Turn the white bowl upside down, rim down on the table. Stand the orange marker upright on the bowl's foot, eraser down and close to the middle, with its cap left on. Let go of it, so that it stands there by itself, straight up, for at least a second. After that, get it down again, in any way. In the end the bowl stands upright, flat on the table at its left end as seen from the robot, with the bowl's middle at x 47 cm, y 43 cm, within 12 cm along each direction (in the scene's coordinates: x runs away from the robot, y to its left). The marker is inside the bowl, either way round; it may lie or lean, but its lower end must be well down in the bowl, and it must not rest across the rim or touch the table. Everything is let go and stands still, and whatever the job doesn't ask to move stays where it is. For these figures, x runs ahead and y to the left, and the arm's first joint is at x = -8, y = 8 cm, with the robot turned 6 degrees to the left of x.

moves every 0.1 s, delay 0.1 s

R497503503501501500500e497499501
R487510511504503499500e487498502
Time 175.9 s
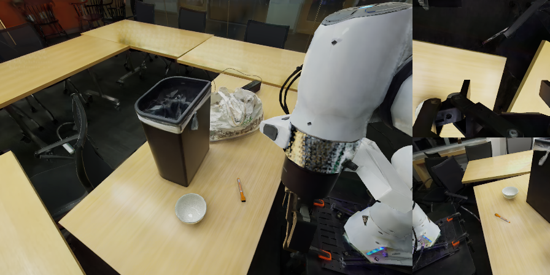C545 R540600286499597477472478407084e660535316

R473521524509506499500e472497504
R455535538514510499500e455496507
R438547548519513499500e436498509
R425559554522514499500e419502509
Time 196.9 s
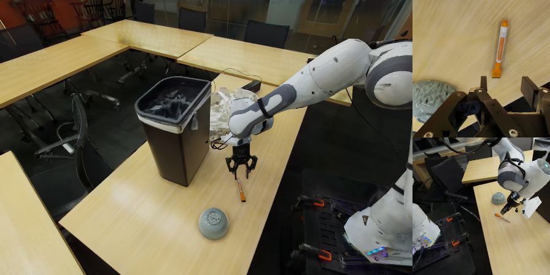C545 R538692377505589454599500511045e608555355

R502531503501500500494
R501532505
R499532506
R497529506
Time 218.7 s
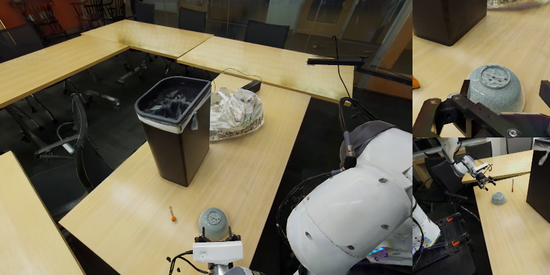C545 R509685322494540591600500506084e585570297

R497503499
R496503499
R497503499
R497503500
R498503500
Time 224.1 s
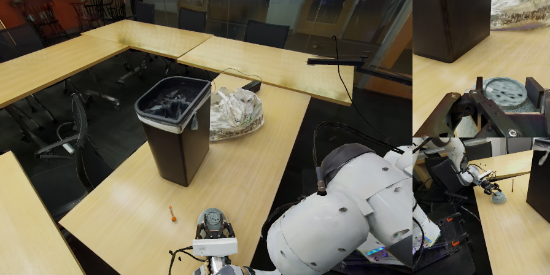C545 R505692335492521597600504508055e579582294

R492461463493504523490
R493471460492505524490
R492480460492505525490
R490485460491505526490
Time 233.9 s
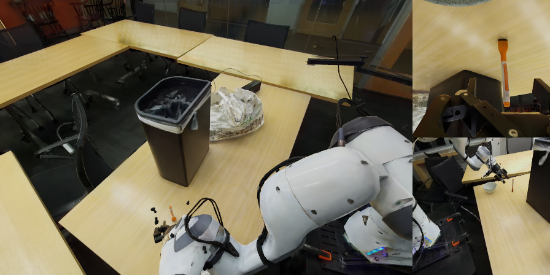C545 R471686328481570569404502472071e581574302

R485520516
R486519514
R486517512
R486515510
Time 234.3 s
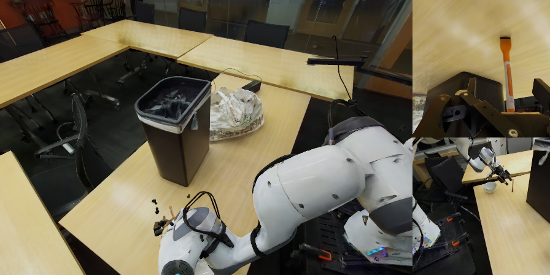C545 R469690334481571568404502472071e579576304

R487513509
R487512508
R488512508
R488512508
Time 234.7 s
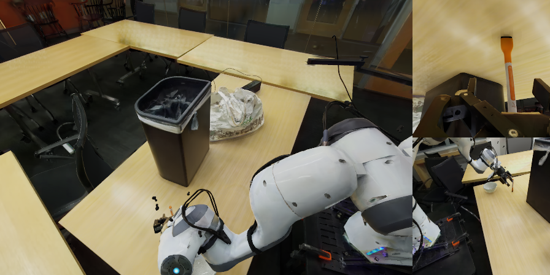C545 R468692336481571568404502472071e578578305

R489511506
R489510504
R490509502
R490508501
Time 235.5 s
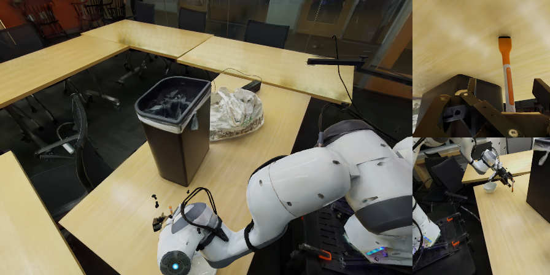C545 R466694338480571568404501471071e577580306

R497503500
hold
hold
R501498500
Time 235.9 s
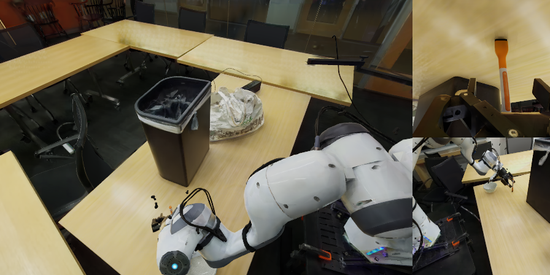C545 R465695338479571568404500470071e576582306

R501499500
R502499500
R502499500
R502499500
R502499500
R502499500
R502499500
R502499500500500500460
R502499500500500500460
R502499500500500500460
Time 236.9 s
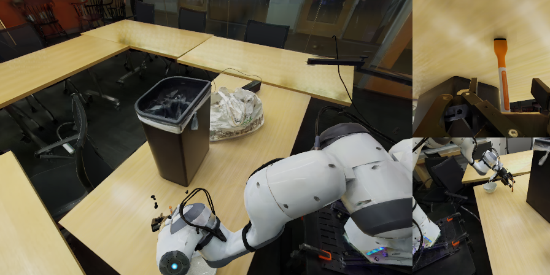C545 R465695338479571568404500470063e576582306

R502499499500500500460
R502499499500500500460
R502499499500500500460
R502499499500500500468
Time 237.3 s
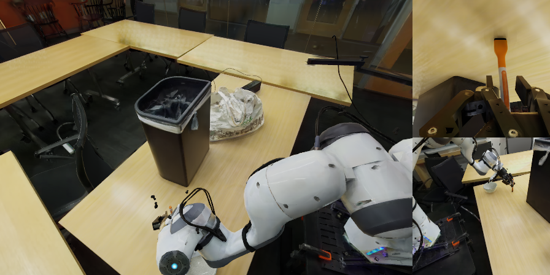C545 R465695338479571568404500470027e576582306

R502499499500500500477
R502499499500500500486
R501499499500500500490
R501499499500500500490
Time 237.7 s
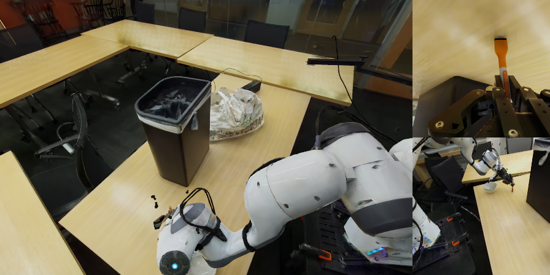C545 R465695338479571568404500470010e576581306

R500500500500500500490
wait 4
R504480495493500498490
R508459489486500496490
R515452480478500494490
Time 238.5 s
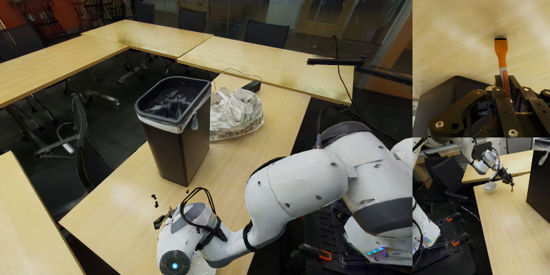C545 R465693338480572566404500471010e577579306

R522451474474500493490
R528461470472499492490
R532472467471499491490
R533485464471499491490
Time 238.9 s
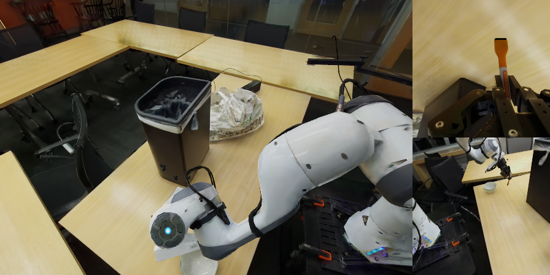C545 R470679331486587547404499472010e584567313

R532493463472499491490
R532503463472499492490
R532510462472499492490
R530513464473499493490
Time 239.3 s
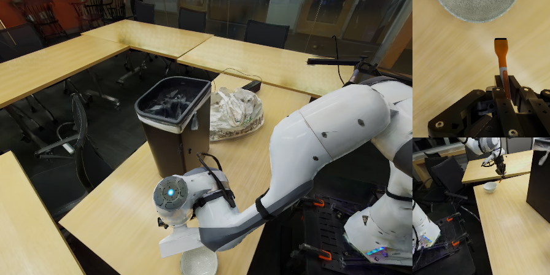C545 R479677320494598520404500472010e589560320

R525513468476499494490
R520511473480499495490
R513506482486499497490
R510504484488499498490
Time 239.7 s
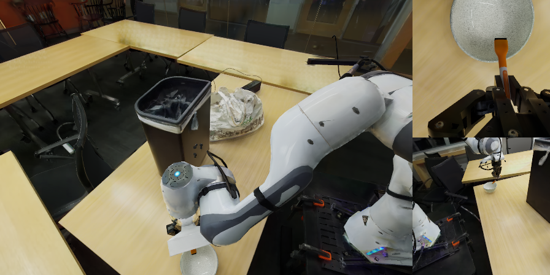C545 R487681311501600498404501471010e590559324

R508503485489500498490
R508503486490500498490
R506502488491500498490
R505502489491500498490
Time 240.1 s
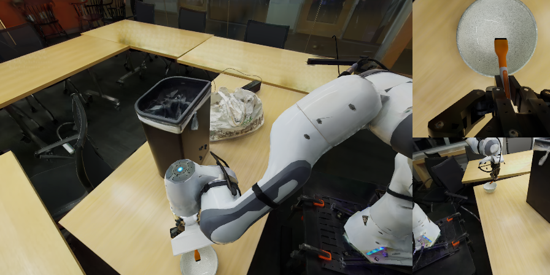C545 R490683308504599489404501470010e591559326

R504502489491500498490
R504502490492500498490
R504503490492500498490
R503503492493500498490
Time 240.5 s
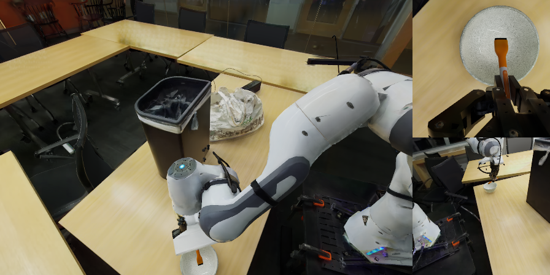C545 R492683305506598484405500470010e591559328

R501502494495500499490
R499501495496500499490
R498500496497501499490
R497500496497501500490
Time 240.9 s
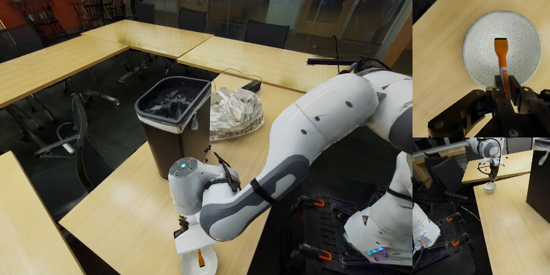C545 R493684304506598481405500470010e591559328

R497500496497501500490
R497500497
R497501498
R498502499
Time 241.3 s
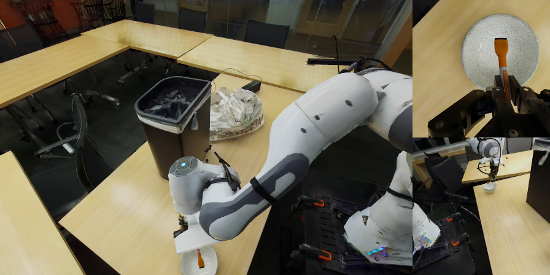C545 R493683304506598479404500471010e591559329

R498502499
R497501499
R497500500
R497499500
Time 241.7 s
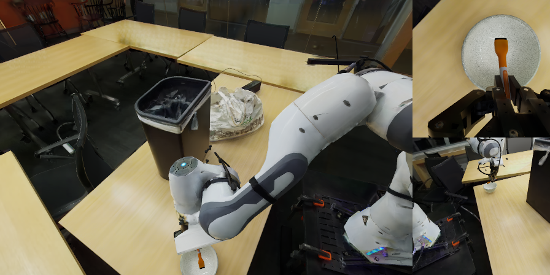C545 R493684303507597479404500471010e591559329

R498500500
R499500500
hold
hold
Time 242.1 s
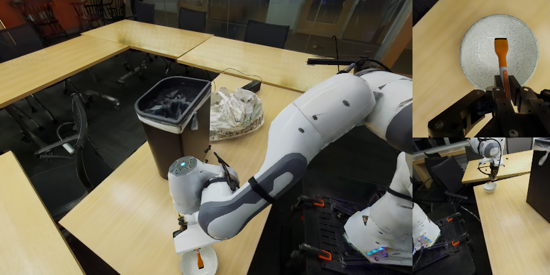C545 R492684303506597478404500471010e591559329

R500512498
R500522496
R500529495
R500526495
R499523497
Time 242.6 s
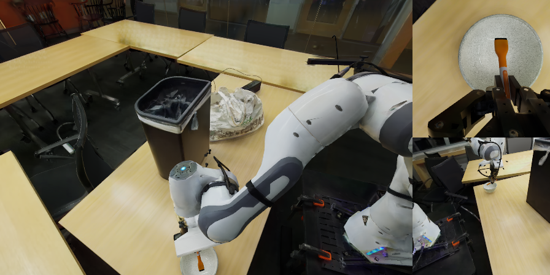C545 R493689302507597478404500471010e589561330

R499518499
R498515500
R498513501
R498512501
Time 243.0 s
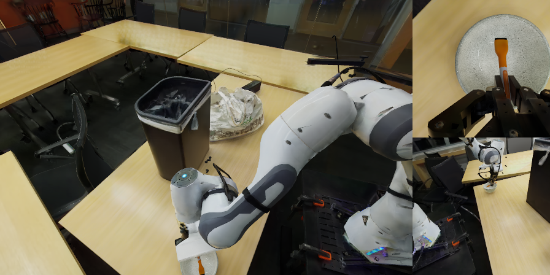C545 R493694301507597477404500471010e586564330

R498509502
R498509503
R498509503
R499510504
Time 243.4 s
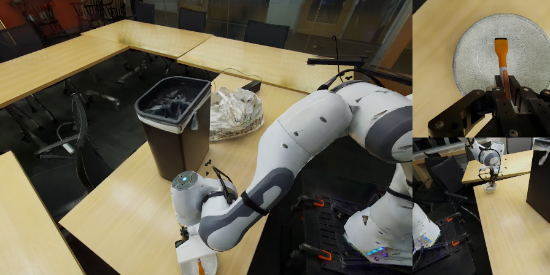C545 R493697300507597476404500471010e585566330

R499508503
R499506503
R498503503
R498502504
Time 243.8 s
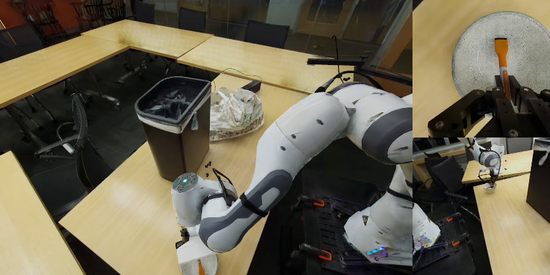C545 R493699300507597476404500471010e584566330

R498501504
R499501503
R500501502
R501500502
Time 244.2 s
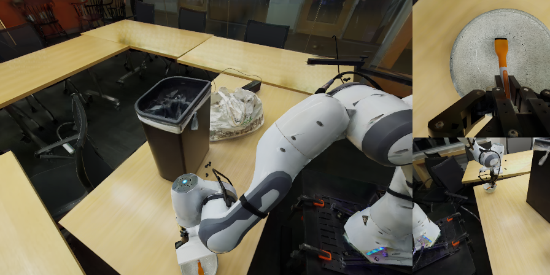C545 R492699301506597478404500471010e584567329

R501500502
hold
hold
hold
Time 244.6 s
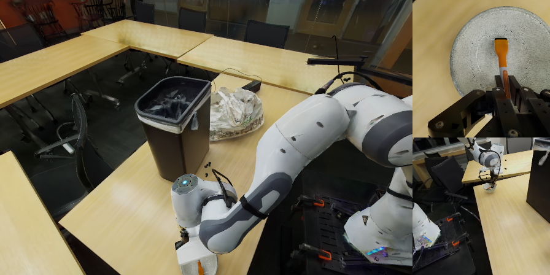C545 R492699301506597479404500470010e584567329

R501499500500500499516
R501499500500500499516
R501499500500500499516
R501499500500500499507
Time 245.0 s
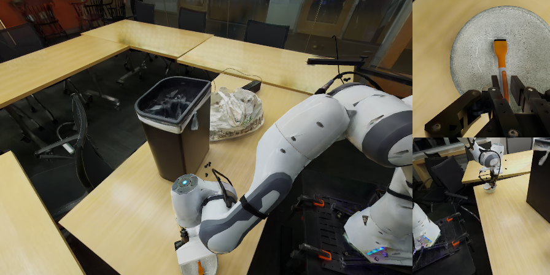C545 R492699301506598479405500470023e584567329

hold
hold
hold
hold
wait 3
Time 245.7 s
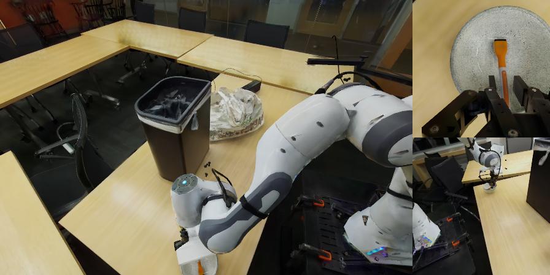C545 R492699301507598479405500470026e584567329

R501482499
R500463499
R500446499500501500528
R502435498499501501528
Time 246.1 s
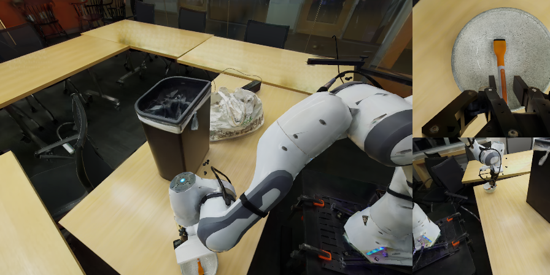C545 R492695302507598479405501470027e586565328

R504431497499501501540
R506432497498501500540
R507453497498501500538
R506474497498501500530
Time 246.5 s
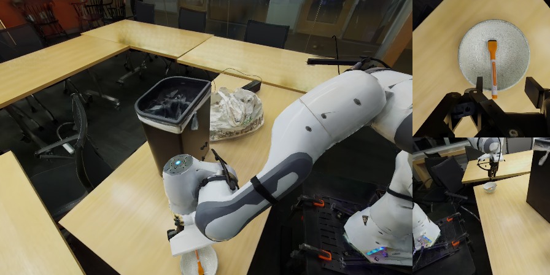C545 R491676302507598481405501470059e592557327

R506491496497501500522
R505501496497501499513
R505503495497501499500
R504503495497501500500
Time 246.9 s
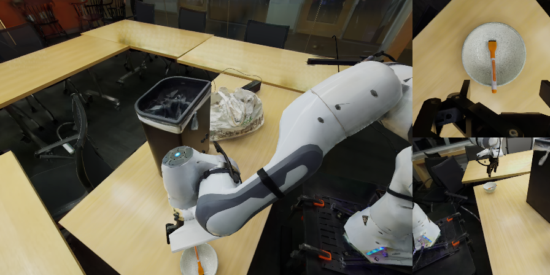C545 R492671302507598481405501470084e595555326

R503502496
R502501498
hold
hold
